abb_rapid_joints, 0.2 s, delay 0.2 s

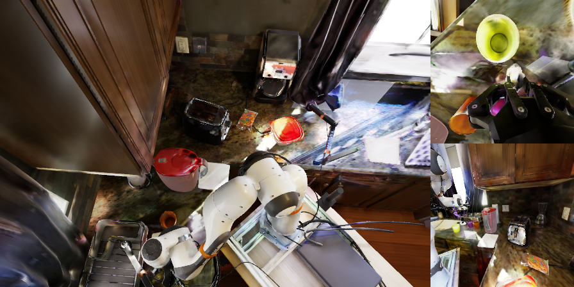R joints 36 8 37 -127 -5 135 67, 155 525 89, -5 3 -100, -17 99 4, 30. Camera -40 417 1392, 35 -29 -89, -63 -77 0
MoveAbsJ [36.0,8.3,37.1,-127.2,-5.3,135.3,66.9], vmax, fine, tool0;
g_MoveTo 29.7;

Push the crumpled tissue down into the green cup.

MoveAbsJ [29.6,1.8,37.0,-123.0,23.3,115.3,50.6], vmax, fine, tool0;
g_MoveTo 0.0;
